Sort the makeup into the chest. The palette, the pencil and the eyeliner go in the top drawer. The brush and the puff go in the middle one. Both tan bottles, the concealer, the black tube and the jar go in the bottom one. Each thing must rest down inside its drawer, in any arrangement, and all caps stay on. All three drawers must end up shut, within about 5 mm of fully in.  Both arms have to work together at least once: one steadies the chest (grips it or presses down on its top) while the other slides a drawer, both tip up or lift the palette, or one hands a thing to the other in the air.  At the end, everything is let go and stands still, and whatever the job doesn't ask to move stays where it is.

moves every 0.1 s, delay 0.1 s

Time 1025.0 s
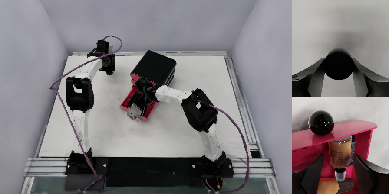C559 R480732369438579494427446542049 L440725432501582557600500499047

R527465483499504500500 L504498489500505500490
R528477481497504498500 L505497489500505500490
R534480479495508499500 L510486484503511500490
R536481478494512500500 L515477480507516500490
R536486477493513500500 L518475476507518500490
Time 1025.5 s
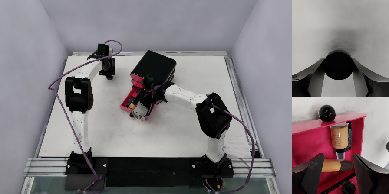C559 R489721364437578497430445546049 L440730425503586552600500495047

R536484478494516502505 L522473475508520499490
R535484480494518503505 L524475477509522499490
R536488480494518503500 L522482475507522499490
R536487481494519503500 L522484471506523499490
R536487482494520503500 L523484471506523499490
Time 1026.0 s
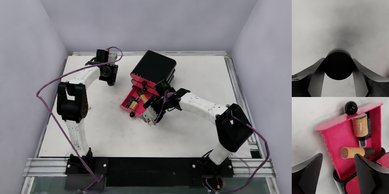C559 R502718355436577501440449562053 L445725412513585551597499477047

R535489483494519502500 L523485472506523499490
R537490482493520502500 L524484470506523499490
R538492483493520501500 L524484471506523498490
R538495481493520500500 L522487471505522498490
R529498486494515499500 L517489481504518498490
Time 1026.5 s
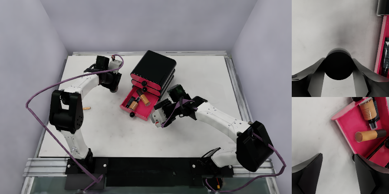C559 R515713347432573510460451578053 L452721396527584547588499453047

R526500488494513498507 L515492485504516499490
R524503490494512497507 L514495486503514499490
R525505489494511496505 L513497482501513499490
R523503489496510497500 L513495485502512499490
R520503491497509497500 L512494488502510499490
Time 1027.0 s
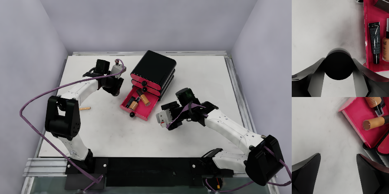C559 R522710342432571515472455585060 L455719389534583545580499440047

R519504493497508496500 L510496488501509499490
R517505494497507496500 L509498488500509499490
R517504495497507496500 L509499488500508499490
R517505494497507496500 L509499488500508499490
R516504495497506496500 L509499489500508499490
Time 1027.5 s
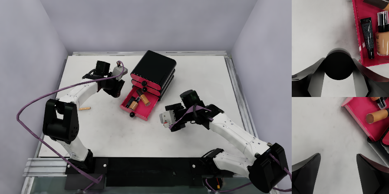C559 R526710340432571517478457588060 L457717385537582544576500435047

R513505496498505496500 L507499493500507499490
R511506498499504496500 L506499495500505499490
R508506498499503496500 L505500496499504499490
R508505499499503496500 L505500496499504499490
R507505500500502496500 L505500496499504499490
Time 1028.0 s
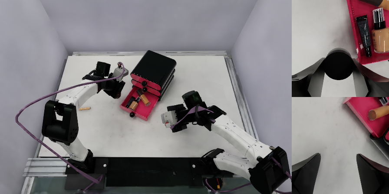C559 R528710339432571518480459589060 L458717384539582543574500433047

R507504500500502496500 L505500497500504499490
R507504500500502496500 L504500498500503499490
R505503500500501497500 L503500499
R503502500 L502500499
hold
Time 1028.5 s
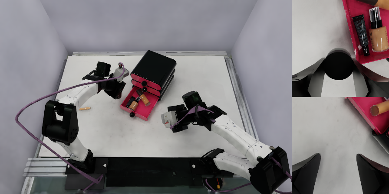C559 R529711338435574519481460590060 L459717383541582541572499431047

hold
hold
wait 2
L510500496
L520499492501500500490
L532500487502499500490
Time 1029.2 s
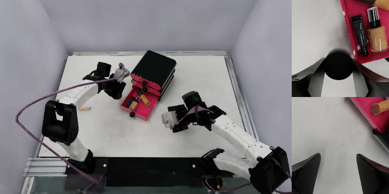C559 R530711338436574519481460590060 L461717382542582540571499429047

L538500487504497499490
L536499491505495498490
L535499494505493497490
L536499497506492496490
L535499498506492496490
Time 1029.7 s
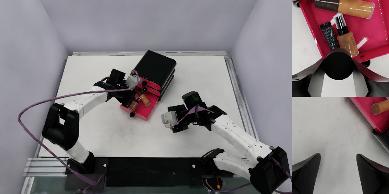C559 R530711338436574519481460590060 L476719373544581538567498426047

L537499497506492496490
L538499498507491495490
L536499499507491495490
L527510502506491496490
L518517507505491496490
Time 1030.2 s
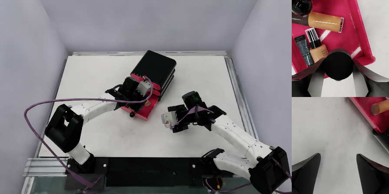C559 R530711338436574519480460590060 L491720366547578541567499426047

L510523511504491497490
L506520513503492498490
L504519514503493499490
L504516513503495499490
L504516512503495499490
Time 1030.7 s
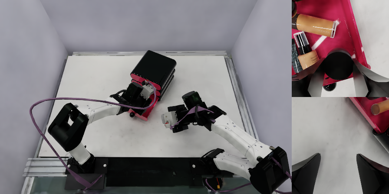C559 R530711338436574519480460590060 L494725365547577544569499428047

L503518510502495499490
L502517510502495499490
L502516510502496499490
L502515511502496499490
L502514510502496500490
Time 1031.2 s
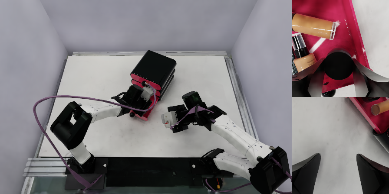C559 R530711338436574519480460590060 L494730365547576544569499428047

L501512510502496500490
L501509509502495500490
L501508509501496500490
L500507509501496500490
L500507508501496500490
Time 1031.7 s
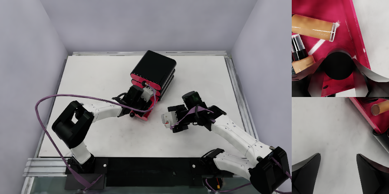C559 R530711338436574519480460590060 L495731366548576545569499428047

L500507509501496500490
L500506508501496500490
L500503506501496500490
L500499505
L499500502
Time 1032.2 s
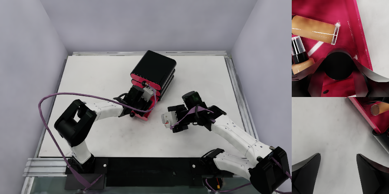C559 R530711338436574519480460589060 L495733367546575547571499430047

hold
hold
hold
hold
L500500500500501500514
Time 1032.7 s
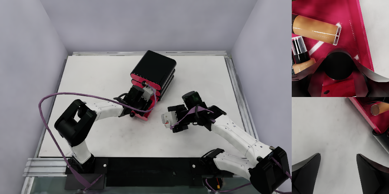C559 R530711338436574519480460589060 L495733368546575548572500431047

L500500500500501500513
L500494500500501500512
L501489499
L500474499
L500459500500500500500
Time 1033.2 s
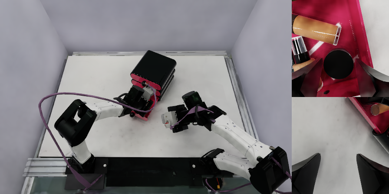C559 R530711338436574519480460589060 L494733367545576547572500431058

L496452501501495500500
L492450501502490499500
L482465499502482500500
L474480497500476501500
L471488496500472502500
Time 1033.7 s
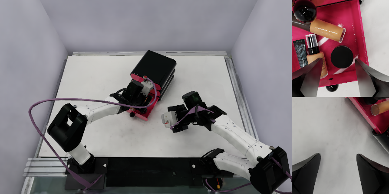C559 R530711338435574519480460589060 L492721369541574553579500438058

L469492495500470502500
L467494494500469502500
L465496493500468502500
L463498493500467502500
L463498492500467503500
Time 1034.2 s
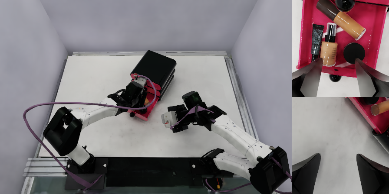C559 R530711338435574519480460589060 L484718370521573564595501468058

L462497492500467503500
L462496491501467503500
L462494492501467503500
L463491494502467503500
L463489495503467503495
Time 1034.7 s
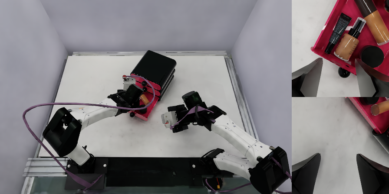C559 R530711338435574519480460589060 L474720368495574567600503504058

L464488498503467503495
L461490499503467503500
L458494498502467504500
L452498498501467505500
L448498498501466506500
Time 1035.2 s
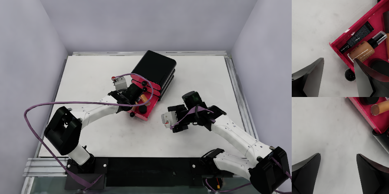C559 R530711338435574519480460589060 L465718367473573563592501538054

L447498499501467506500
L446498499501467506500
L445498499501468506500
L443499498500468506500
L443499498500468507495
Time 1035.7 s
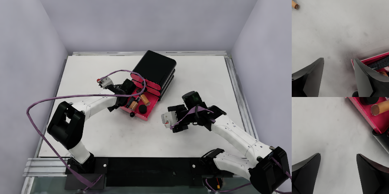C559 R530711338435574519480460589060 L449720369451572549571500570054

L444499497500469507495
L444498496500469507500
L445498495499470507500
L445497496499470507500
L445497495498471507500
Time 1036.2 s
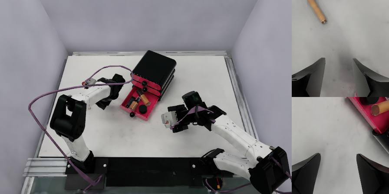C559 R530711338435574519480460589060 L432723372436571528539499592049

L459495492497479506500
L462495491497481506500
L467494491497483506500
L466494492496483506500
L471494490495487506500
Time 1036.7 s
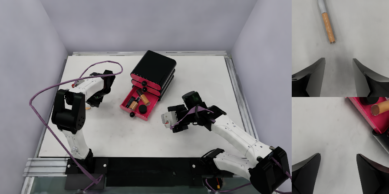C559 R530711338435574519480460589060 L419725373430571511513497599049

L474493489495489506500
L478493488495491506500
L478493490495491505500
L478493489494491505500
L479492489494492505500
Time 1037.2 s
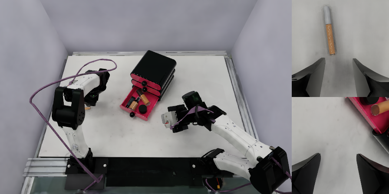C559 R530711338435574519480460589060 L413726374429570502499496600049

L481492488494493505500
L482493488493493505500
L483493488493493505500
L485492488493495505500
L488492486493497504500
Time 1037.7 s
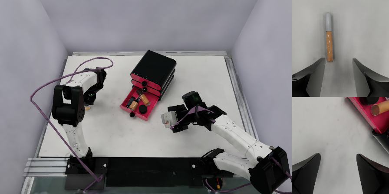C559 R530711338435574519480460589060 L409727375429570496490495599049

L490491486493499504500
L491491487493499504500
L491491487493499504500
L491490487493499504500
L492491487493499504500
